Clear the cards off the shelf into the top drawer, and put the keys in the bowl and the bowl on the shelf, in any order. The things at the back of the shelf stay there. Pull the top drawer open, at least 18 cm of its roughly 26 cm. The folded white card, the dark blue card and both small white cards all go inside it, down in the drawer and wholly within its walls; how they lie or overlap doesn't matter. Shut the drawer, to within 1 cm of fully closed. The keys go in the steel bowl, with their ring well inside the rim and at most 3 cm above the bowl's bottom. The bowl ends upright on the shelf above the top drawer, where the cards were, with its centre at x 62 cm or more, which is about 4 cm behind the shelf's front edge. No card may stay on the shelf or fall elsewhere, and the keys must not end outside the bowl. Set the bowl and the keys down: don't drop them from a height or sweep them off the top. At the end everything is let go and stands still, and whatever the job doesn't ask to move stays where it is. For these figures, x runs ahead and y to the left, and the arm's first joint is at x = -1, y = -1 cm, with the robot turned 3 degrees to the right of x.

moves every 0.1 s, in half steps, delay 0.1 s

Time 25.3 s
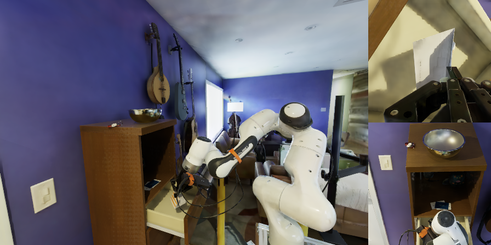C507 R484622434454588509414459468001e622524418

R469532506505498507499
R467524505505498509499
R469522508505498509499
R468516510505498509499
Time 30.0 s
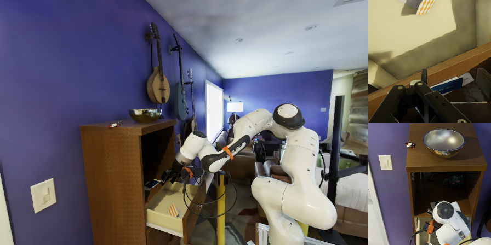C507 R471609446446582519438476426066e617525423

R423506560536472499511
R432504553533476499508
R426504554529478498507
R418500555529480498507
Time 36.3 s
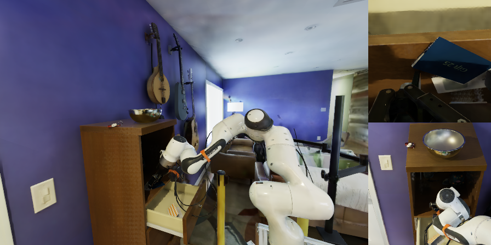C507 R449618460449584520460497408084e592530435

R498480500
R496462497
R480448501505492507482
R463436505509484511482
R448452511514474518461
R436472511513470522471
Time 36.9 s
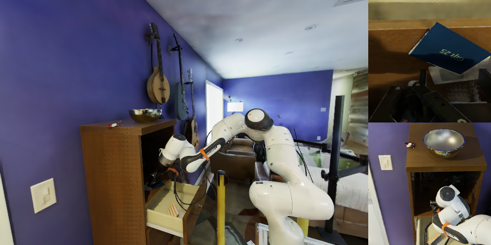C507 R447614460446582519464498407066e592531435

R446486509509474519479
R448498509504482513487
R450498511503488506500
R450494513503492505500
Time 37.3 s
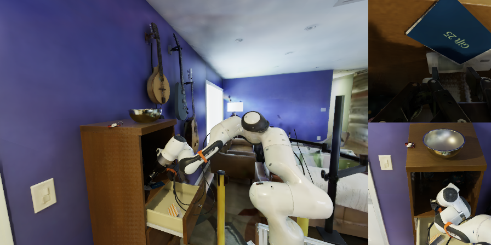C507 R441615461440579515475499403039e589534439

R454490514504496503500
R462490513
R474496512504498499500
R484502512
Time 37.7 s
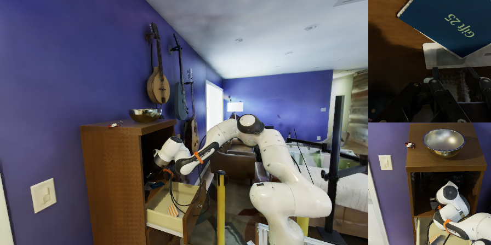C507 R435616461439578513477498403038e585538441

R488506512503500496500
R492512511503500494500
R495512509501500494500
R499512508
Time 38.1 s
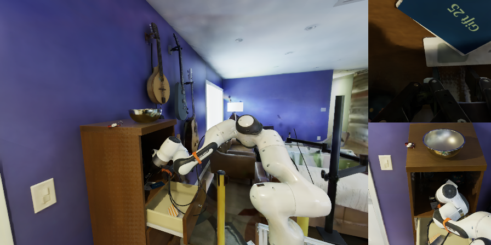C507 R433616462439578514477499403038e584539442

R501512506
R501512506
R501512504
R503512505
R503512505
R503512505
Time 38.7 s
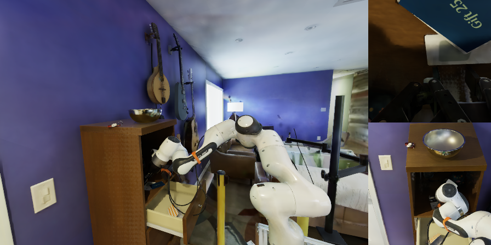C507 R433616462440579514477500403038e583539442

R504512503
R504512503
R504512503
R504512503
R504512503
R506512503
R508512501
R512512500
R519512497
R525512493499500494500
R534512491499500494500
R544514486499500492500
R555514483499500492500
R563514481497500490500
R570514478497500490500
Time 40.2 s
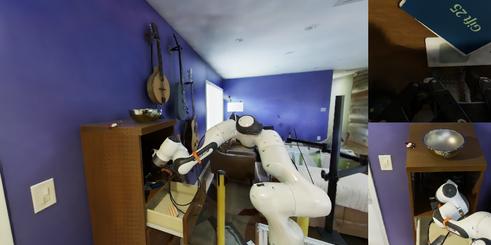C507 R434616462440579513478500403038e585539442

R572514478498500488500
R574514478500502488500
R576516478500502488500
R576516478500502486500
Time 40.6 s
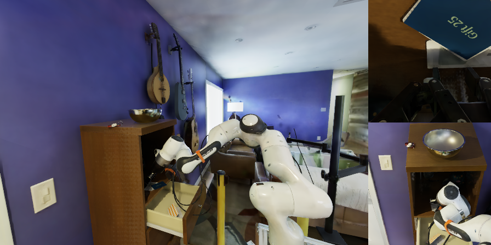C507 R440616460442580512478499402039e590538442

R578516479500502486500
R578516479500502486500
R578516479502502486500
R578516479502502486500
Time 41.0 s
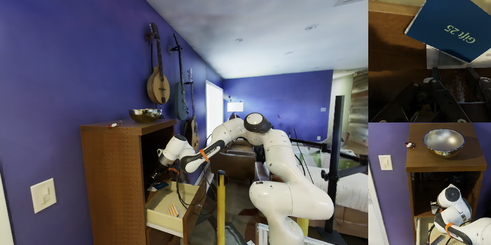C507 R446616458443582511478498402039e595536441

R578516479502502486500
R578518479502502486500
R576518478502502484500
R576518476502502484500
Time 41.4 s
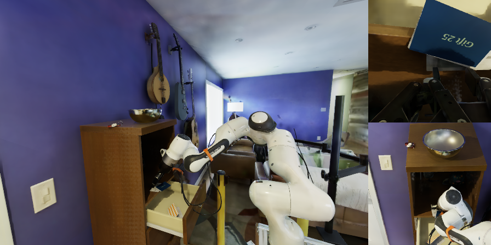C507 R452616457445583510479498402039e599535439

R574518476502502484500
R574518476502502486500
R574518476502502486500
R563518481502502486500
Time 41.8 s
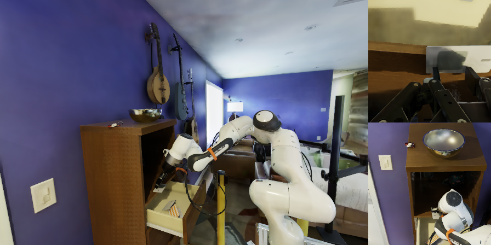C507 R458616454447584510479498402039e604534437

R559522482504502486500
R555524483504502488500
R553524483504502488500
R551526485502504488500
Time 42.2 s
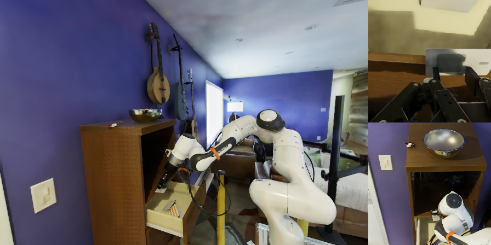C507 R461616453448585509479498402039e607533436

R553526483502504488500
R553526483502504488500
R555526482502504488500
R551526485501504490500
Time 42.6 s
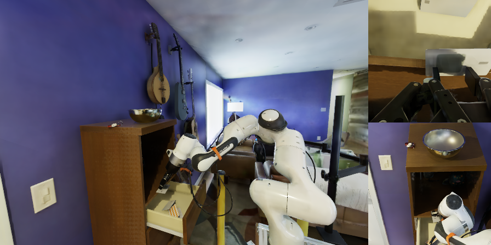C507 R463616452449585510479498402039e609533435

R546524486503504490500
R536518491503502492500
R527512494503502492500
R523510495505502495500
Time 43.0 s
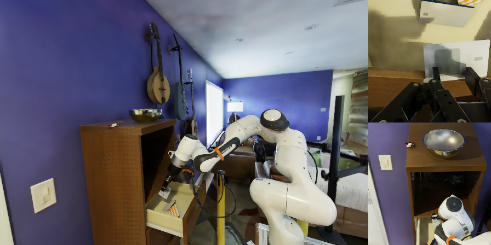C507 R467619451450586509479498402039e611532434

R521506497505502495500
R514500502505504497500
R507492505
R501488504
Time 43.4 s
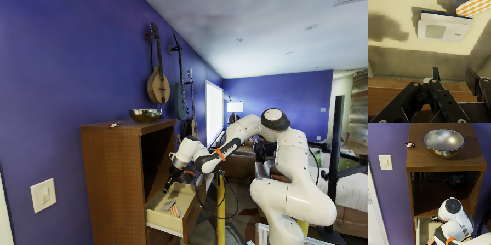C507 R470621450453588510478500402039e611531433

R498490502
R496494499
R496498499
hold
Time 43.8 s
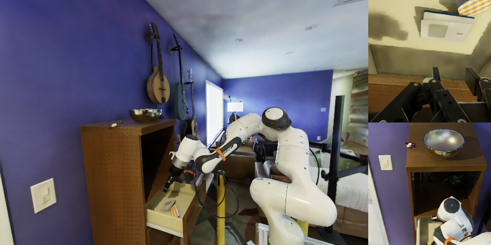C507 R470620450453588512477501403039e611530431

hold
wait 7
R519494493496502497500
R540488486495504493500
R568480477496506487492
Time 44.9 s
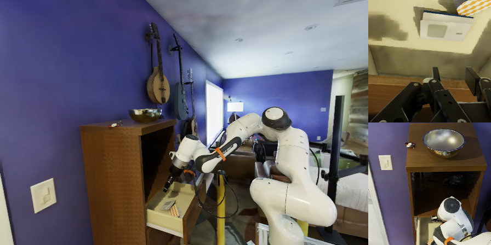C507 R470619450453588511476500403039e612529431

R591478470496508483492
R604476466495508481494
R608478463495508479494
R608478463493508479494
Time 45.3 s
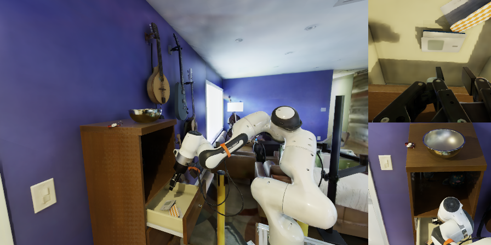C507 R480616447461591512471500404030e620529427

R609478461493508479494
R585484470496506485500
R585486468496504485500
R592488464496504485500
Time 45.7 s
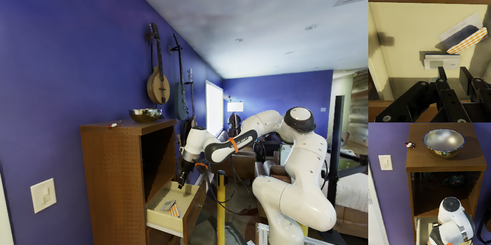C507 R493612443469595511466500406024e630530422

R602486462494506483500
R585488470496504487500
R587492468497502490500
R592498464497500490500
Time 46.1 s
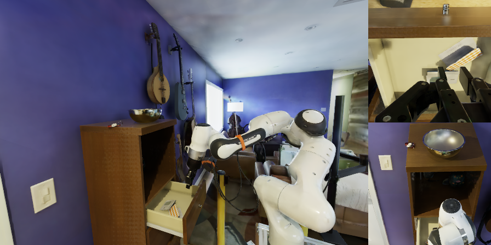C507 R504610439476597509463500407024e638534418

R603500458496500487500
R586500466497498492500
R583516467497498494500
R583532467499496494500
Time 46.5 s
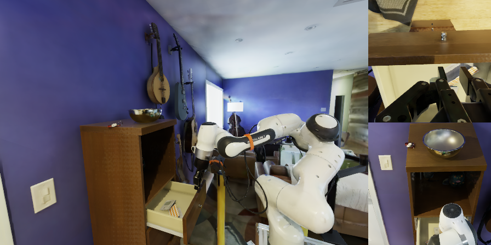C507 R516610435481598508461499408024e647539414

R577538468499496492500
R556556478501496494500
R536574487
R523564497
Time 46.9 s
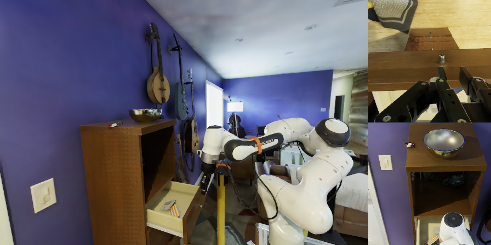C507 R523615431483598505461498408024e653543411

R501564504
R486562514e476488525
R464548525e452472542
R443532530
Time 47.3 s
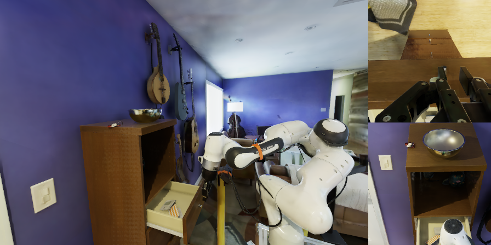C507 R523624431482598504463497407024e652544413

R424516538506500499500
R410506550508502499500
R429506547510502497500
R422504552512502500500
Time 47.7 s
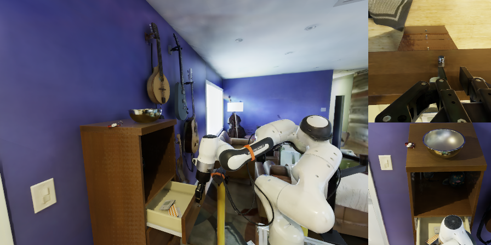C507 R512626433481598503463495407024e643540421

R418504555514502502500
R407504558514502504500
R426504552512502504500
R422502554514502504500
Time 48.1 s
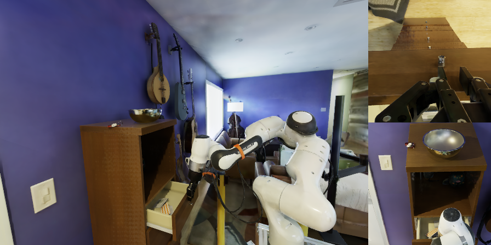C507 R503626437478598504463496407024e633535425

R418500555514502504500
R407500558513502506500
R424500552514502504500
R422500552514502504500
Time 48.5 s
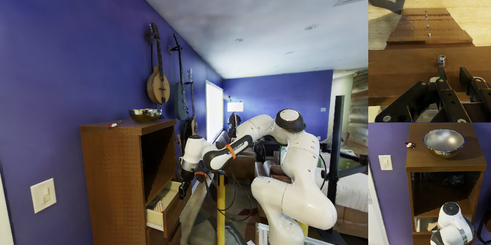C507 R491627442475597505463495407024e622532430

R424498552514502504500
R426498550513502506500
R435498547514502504500
R444496543512502504500
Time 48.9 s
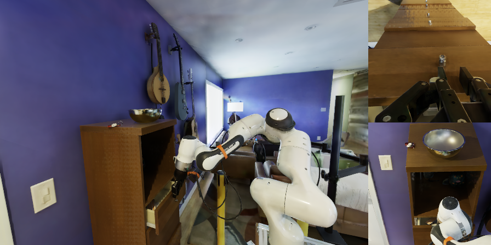C507 R481627446472596507463496407024e613531433

R452496540512502502500
R458496537512502502500
R465496533510502501500
R470496530510502501500
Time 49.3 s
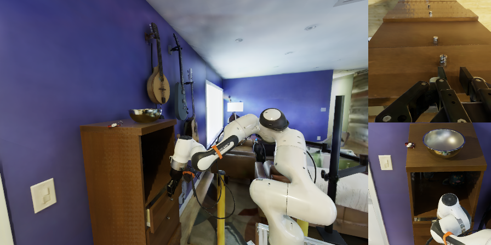C507 R476627448471596507463496407024e609531434

R472496528510502499500
R472496528510502499500
R472496528510502499500
R476496527510502499500
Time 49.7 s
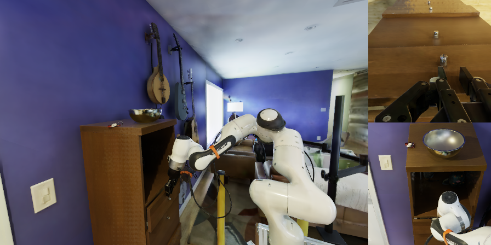C507 R473627450471595508463496407024e606532435

R483496524510502499500
R487496522510502499500
R491496521510502499500
R493496519510502499500
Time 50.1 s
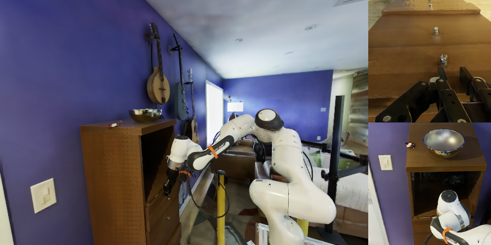C507 R472627451471595508463496407024e604532436

R493496519510502499500
R494496517508500499500
R494498513
R497498508
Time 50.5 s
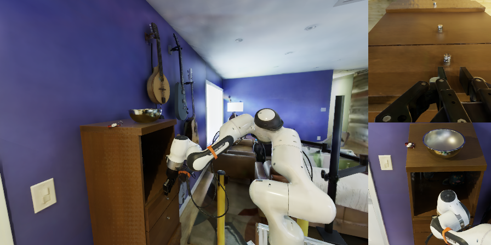C507 R471627452471595511463499407024e603531435

R497498506
R497498504
R497498504
R497498504
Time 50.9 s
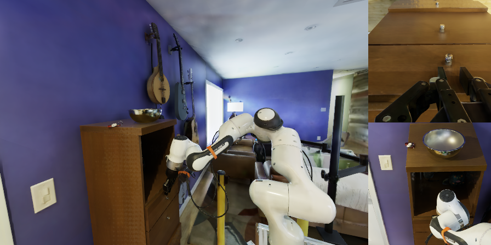C507 R471627453472595512463501407024e603530434

R497498504
R497498504
R497498504
R497498504
R497498504
R495498503
R513482496
R530464488
R552428473
R571398455500502502500
R564380432500502502500
R550374414497502504500
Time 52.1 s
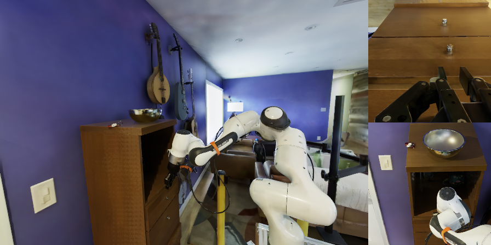C507 R474615453469594516461503408024e609528431

R532372405497502504500
R522372404497504504500
R519370408497504504500
R518368416500504502500
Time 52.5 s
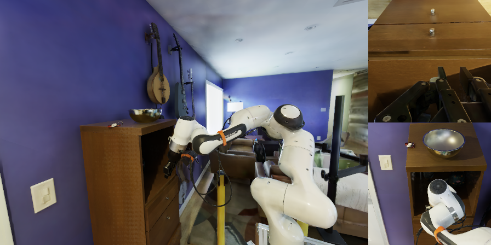C507 R474594442464591520459504409024e616526425

R517366422500504502500
R517366426502506502500
R516366428502506502500
R516366428502506500500
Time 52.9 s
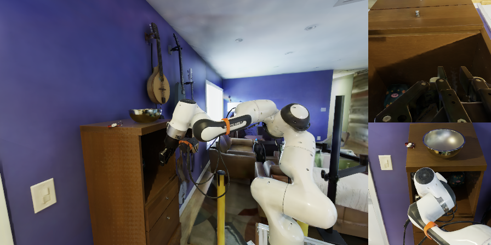C507 R471571431459588523457504410024e617524422

R514368429502506500500
R510370427502506498500
R506370426504506499500
R502370426505506497500
